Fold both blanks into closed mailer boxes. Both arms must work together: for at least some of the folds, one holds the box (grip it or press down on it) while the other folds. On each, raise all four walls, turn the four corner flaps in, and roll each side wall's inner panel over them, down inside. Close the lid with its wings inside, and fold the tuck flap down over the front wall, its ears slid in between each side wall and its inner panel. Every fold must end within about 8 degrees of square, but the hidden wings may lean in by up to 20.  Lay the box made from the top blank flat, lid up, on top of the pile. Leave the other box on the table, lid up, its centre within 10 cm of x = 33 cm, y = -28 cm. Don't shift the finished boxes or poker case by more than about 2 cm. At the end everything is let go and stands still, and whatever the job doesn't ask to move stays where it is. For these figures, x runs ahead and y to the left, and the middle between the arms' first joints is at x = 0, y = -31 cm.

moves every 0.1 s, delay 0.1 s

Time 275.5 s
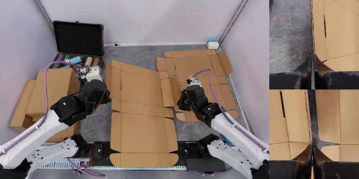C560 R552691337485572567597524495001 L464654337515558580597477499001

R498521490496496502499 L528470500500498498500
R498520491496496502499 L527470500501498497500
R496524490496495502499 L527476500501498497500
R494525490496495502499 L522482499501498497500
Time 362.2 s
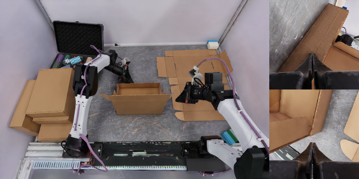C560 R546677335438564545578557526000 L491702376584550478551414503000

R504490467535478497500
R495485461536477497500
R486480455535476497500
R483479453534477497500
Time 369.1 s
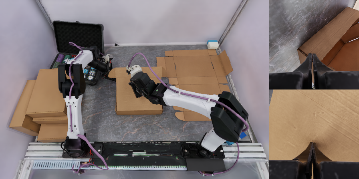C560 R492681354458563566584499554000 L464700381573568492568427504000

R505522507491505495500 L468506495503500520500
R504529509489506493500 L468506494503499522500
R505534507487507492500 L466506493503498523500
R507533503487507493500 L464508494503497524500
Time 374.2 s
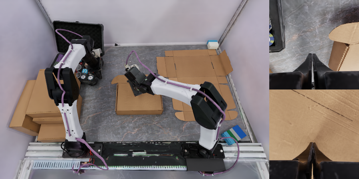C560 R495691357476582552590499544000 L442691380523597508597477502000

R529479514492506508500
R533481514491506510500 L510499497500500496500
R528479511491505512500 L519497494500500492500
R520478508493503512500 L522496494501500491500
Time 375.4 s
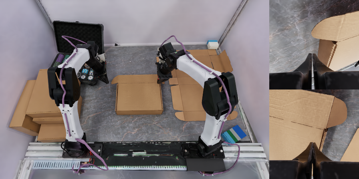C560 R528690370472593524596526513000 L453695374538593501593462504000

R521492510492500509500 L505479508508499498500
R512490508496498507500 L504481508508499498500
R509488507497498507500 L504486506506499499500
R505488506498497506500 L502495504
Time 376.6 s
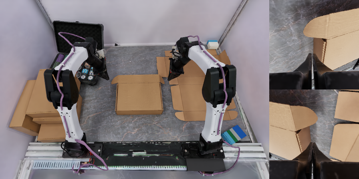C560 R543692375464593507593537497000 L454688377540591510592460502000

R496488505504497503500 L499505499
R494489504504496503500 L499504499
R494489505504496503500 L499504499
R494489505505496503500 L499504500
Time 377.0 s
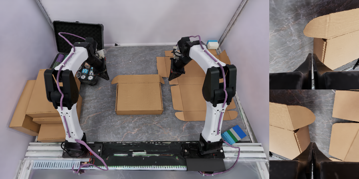C560 R544692375463593506593537496000 L454688377540591509592460502000

R494489505505496503500 L499504500
R495490504505497502500 L499503500
R496490504504498502500 L499502500
R497491504504499501500
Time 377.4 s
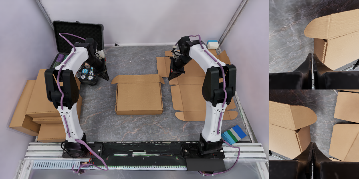C560 R543691376462592506592539498000 L454689377539591509592460503000

R499492503503500501500
R499494502
R500494501
R500495501
R500495501
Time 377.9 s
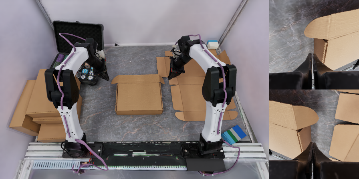C560 R543691376461592507592539499000 L454689377539592508592460503000

R500496500
hold
hold
hold
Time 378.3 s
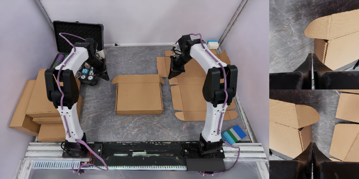C560 R543689376460591508592540500000 L454689377539592509592461503000

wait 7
R498507488498499503500 L502505487498501497500
R496513476496498506500 L505511475496502494500
R495518464494497508500 L507516463495502491500
R493519461494497510500 L510509462497503488500
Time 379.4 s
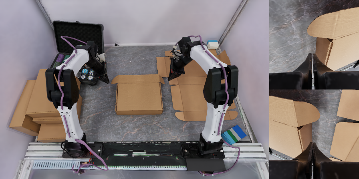C560 R542691372459591506591542499000 L454695371539592502592461505000

R489524475498497514500 L514504479504502483500
R486529487501497517500 L518507495508502479500
R485532497502498519500 L519513504509501478500
R486531501503499518500 L517515507508501479500
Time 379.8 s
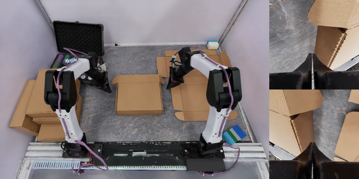C560 R539698363449586500586551497000 L457701361549587496587451507000

R488529502502499517500 L515513509508501481500
R486526501501498512500 L516510508506501485500
R485524499499498508500 L516508506505501489500
R486520498498498505500 L516504505504501492500
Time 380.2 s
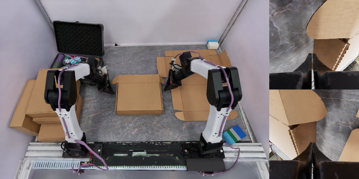C560 R536702364438578504578562499000 L461706362560580500580440505000

R488518496497499503500 L514501504503501494500
R487517493496499502500 L515500502501500495500
R487517491495499502500 L516500499499500495500
R487516490495499501500 L517500498499500495500
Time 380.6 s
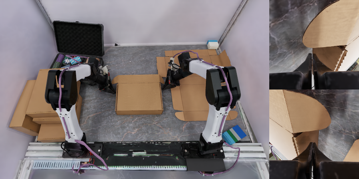C560 R533703366436577506577564502000 L463707364562579504579438503000

R487516490494499501500 L517500497498500496500
R490516490494499501500 L514500497498500496500
R493517490494499501500 L510500498498500496500
R495517491495499501500 L508500498499500496500
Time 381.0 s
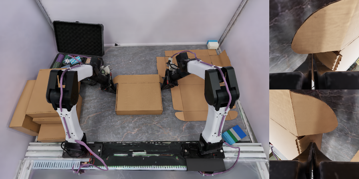C560 R532703366436577506577564502000 L465707364562579503579438503000

R495517491495499501500 L508500498499500496500
R495517491495499501500 L508500498499500496500
R495516491495499501500 L508500498499500496500
R495515491495499501500 L508500498499500496500
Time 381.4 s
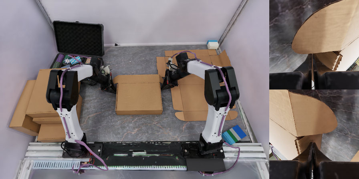C560 R532704365436577505577564501000 L465707364562579504579438503000

R495513491495499501500 L508499498499501496500
R495511492496499501500 L507499498499501496500
R494509493496499501500 L507498498499501497500
R494508493497499501500 L507498498499501497500
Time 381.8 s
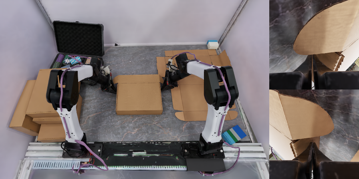C560 R532705365437577505577564500000 L465708364562578504578438504000

R494507493497499501500 L506498498499501497500
R494506493497499501500 L506498498499501497500
R494505493497499501500 L506498498499501497500
R494505494497498501500 L506498498500501497500
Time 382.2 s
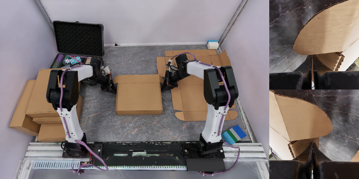C560 R532706365437577505577564500000 L465708364562578504578438504000

R494504494497498501500 L506498498499501497500
R506501492497498501500 L494493499499501497500
R518498491497498501500 L483489499499501497500
R523489492497498501500 L477480499499501497500
R527480493497499501500 L474471500
R529472496 L470465504
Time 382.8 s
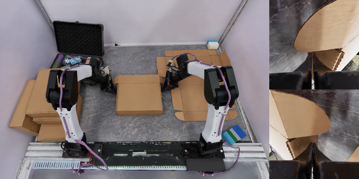C560 R535706363436577502577564499000 L463706362565576501576435506000

R527464500 L470461505503502501500
R519464516503498501500 L475466515504502502500
R514469528504498501500 L479472525504502502500
R510475537504498501500 L483478534503502502500
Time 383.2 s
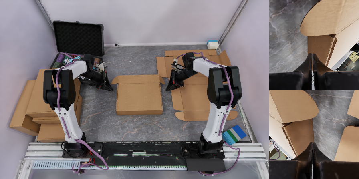C560 R540699366435576502576565499000 L459698367566575503575434505000

R509488537 L484489537501502502500
R506506522497499499500 L487504523498501503500
R504515510496500499500 L490513511498500503500
R500516501497500499500 L494514501499500503500
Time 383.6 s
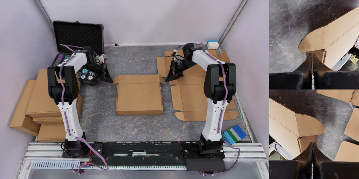C560 R540698377435576503576565501000 L459698377567574503574433503000

R498514501 L497513501500500503500
R495515502 L499515501500500503500
R492517501 L502517501500500503500
R494515500 L501514501500500503500
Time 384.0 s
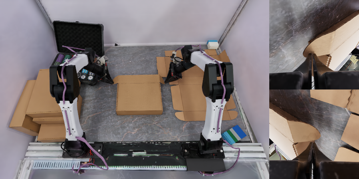C560 R538702377435576502576565500000 L460702378567575502574433503000

R495512500 L500511501500499503500
R497509501 L499507502501499503500
R497508501 L499507502501499503500
R496509500 L500507501500499503500
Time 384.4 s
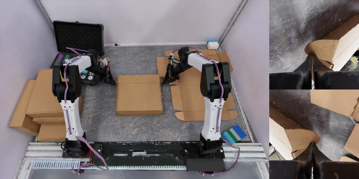C560 R535705377435576502576565500000 L462705377567574502574433503000

R495509499 L501506501500499503500
R495508499 L501506501500499503500
R496507499 L499505500500499504500
R500506500 L496504501500499504500
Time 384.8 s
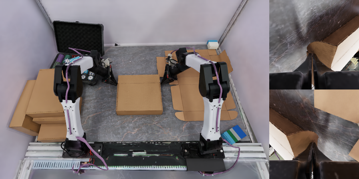C560 R533706377434575502575566500000 L465706378567574502574433503000

R503505500 L493503501500499504500
R505505500 L491503501500499504500
R505504499 L491503501500499504500
R505504499 L491502501500499504500
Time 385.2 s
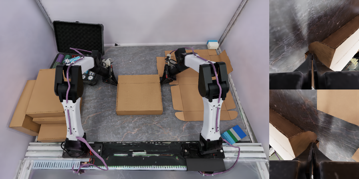C560 R532707377434575502575566500000 L466706378567574502574433503000

R505504499 L491502501500499504500
R505504500 L491502501500499504500
R505503500 L492501500500499503500
R504502500 L495500499
R503501500 L496499499
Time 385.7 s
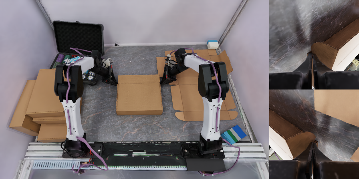C560 R532708377435576502576565499000 L466707378565576502576435503000

L497499500
L498498500
L499498500
L500498500
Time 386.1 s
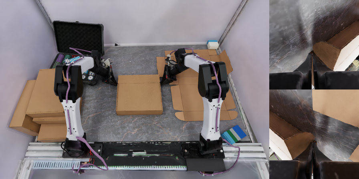C560 R532708377435576502576565499000 L465708378564577502576436503000

L500498500
L501498500
L501498500
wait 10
R498499500
R498499500
R497499500
R496499500
R495499500
R495499500
R496500501
R496499501
R496500501
R496499501
R496499501
R497499501
R497500501
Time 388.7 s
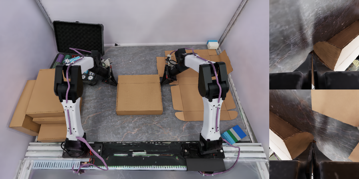C560 R532708377435576502576565499000 L465708378564577502576436503000

R497500501
R497500500
hold
hold
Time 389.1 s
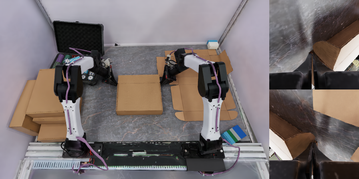C560 R532708376435576501576565499000 L465707378564577502576436503000

hold
hold
L500499491
L500499484
L500498483
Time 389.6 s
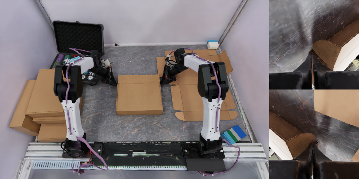C560 R531708377435576502576565499000 L464707374564577500576436505000

L500497489
L500498495504500500500
L500501495
L500502496
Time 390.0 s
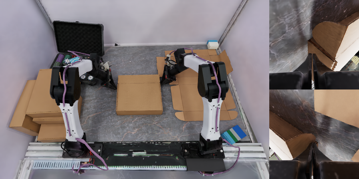C560 R531708377435576502576565499000 L464706370564577500576436505000

L501501497
L501501499
L502501501
L504501503
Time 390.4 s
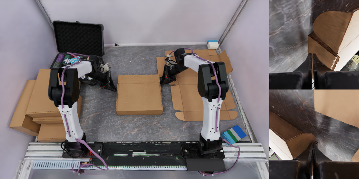C560 R531708377435576502576565499000 L464706367564576501576436505000

L505502503
L506503502
L506502502
L506502503
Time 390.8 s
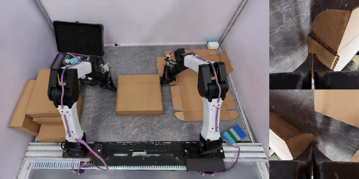C560 R531708377435576502576565499000 L464706367565576501576436504000

L505501504
L504501504
L503501504
L503501504
L503501503
L502501503
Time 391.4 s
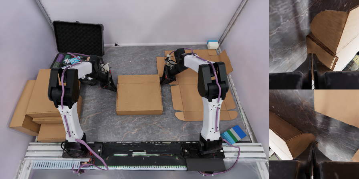C560 R531708377435576502576565499000 L465706367565576502576435503000

L501501502
L500502501
hold
L499502500
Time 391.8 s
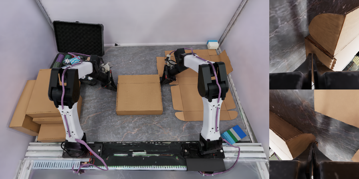C560 R531708377435576502576565499000 L465706368565576502576435503000

hold
hold
hold
hold
hold
hold
hold
hold
hold
hold
hold
R499499500
hold
R498499500
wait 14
R499500501
hold
R498500501
R498500501
R498500501
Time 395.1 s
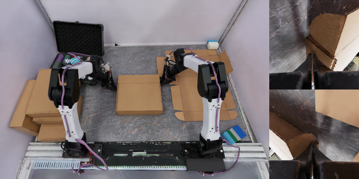C560 R531708376435576502576565499000 L465706368564576503576436503000

hold
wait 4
R506498501 L490500500
R512496501 L480500499
R517495500 L475486499500499503500
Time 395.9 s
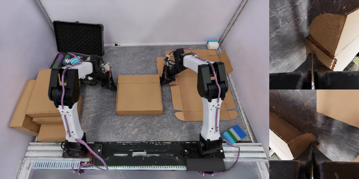C560 R530708376435576502576565499000 L465706368564576503576436503000

R519494500 L473472499502498507500
R521493500501499501500 L476462500503498509500
R524473500503500496500 L489439499509498512500
R526454499504501491500 L498422498514496513500
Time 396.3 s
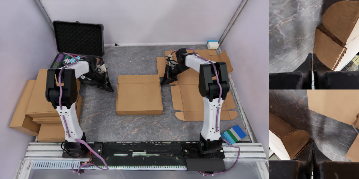C560 R535708377436577502577564498000 L458702366559581502580441507000

R518440497507502489500 L512435506513496506500
R510430497511503489500 L524456514509496498500
R503431493511504490500 L530481523504496491500
R501452492506504493500 L523496520501496491500
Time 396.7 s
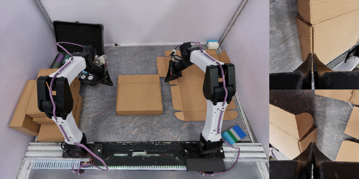C560 R539695377443582508582557501000 L462687366555583512583444502000

R493475485506500492500 L529498526502497487500
R488491481507495491500 L537493531504498484500
R488497480508494490500 L540490534506499483500
R485495480512491490500 L544489536506499481500
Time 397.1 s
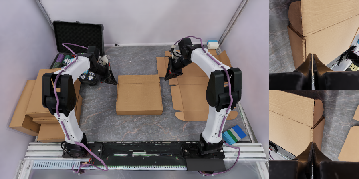C560 R536688372449585512586551505000 L468690370561579511578438506000

R485493485515491490500 L546488538507499479500
R488494489515491491500 L543486537507498480500
R485494487518489490500 L534490529506500484500
R483496486520487489500 L526493521505501488500
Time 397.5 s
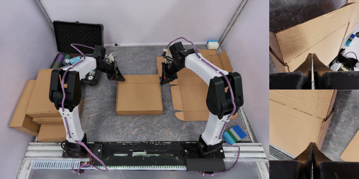C560 R529687365456588515589542518000 L479692377571570513569428507000

R481497482521486487500 L519495516504502491500
R478495482523485487500 L517498513504502493500
R478494485524485487500 L514496512504502495500
R480495486524485487500 L512492511505502495500
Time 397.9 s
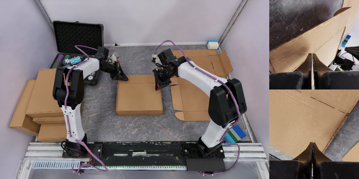C560 R521688356462590522588528538000 L483694379574566513566425508000

R480495487524486486500 L509489510505502495500
R481496489523487487500 L507488511505501495500
R489495496518491490500 L507488510505501495500
R497503503513496494500 L507488510504501496500
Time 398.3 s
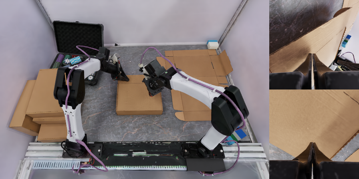C560 R512688348468590531582509556000 L484695379574566513566425507000

R503508509510500497500 L506490509504501496500
R505513509507502498500 L505492507503501497500
R503512508506501499500 L503498502
R500509509506501500500
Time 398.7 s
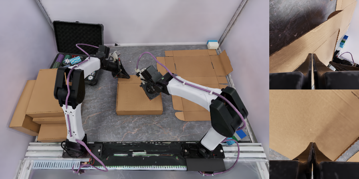C560 R512692347471589535581503558000 L485692382577562515563422504000

R499509507505501500500 L500502499
R500507506504500500500
R500508505503500500500
R501510504
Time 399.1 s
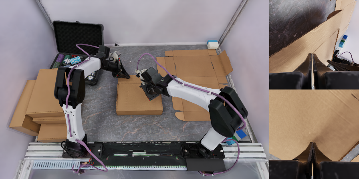C560 R511694348471588538581502558000 L485692382577562514562422504000

R501512503
R501513502
R501510503
R501509503
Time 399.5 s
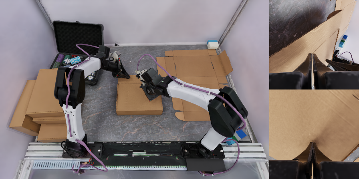C560 R511695348470587538581502558000 L485692382577562514562422504000

R501509502
R502509502
R502510502
R502510502
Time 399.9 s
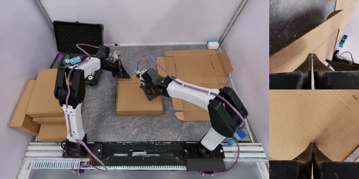C560 R511695348470587539581502558000 L485692382577562514562422504000

R502509502
R502509502
R502509502 L500506502497502501500
R502509502 L500510504496505501500
R502509501 L500511504496505500500
R502509501 L499512500495507500500
R502509501 L497509496495507500500
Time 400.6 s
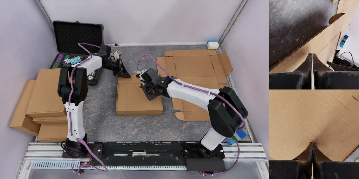C560 R511695348470587539581502558000 L486695384577563511563423505000

R502509501 L498504498497506499500
R502509501 L497504497497506499500
R502509501 L497506496496507499500
R502509501 L496504498497506499500
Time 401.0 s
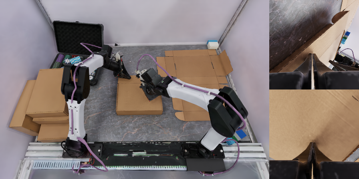C560 R511695348470587539581502558000 L486697384577564505563423505000

R502509501 L496506497496506499500
R502509501 L495507494495506499500
R502509501 L496503495496505499500
R502509501 L496502495497504499500
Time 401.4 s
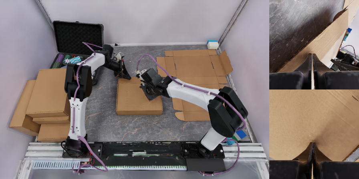C560 R511695348470587539581502558000 L487700384577564498564423504000

R502509501 L495500494498503499500
R502509501 L496497497
R502509501 L496497498
R502509501 L496498499
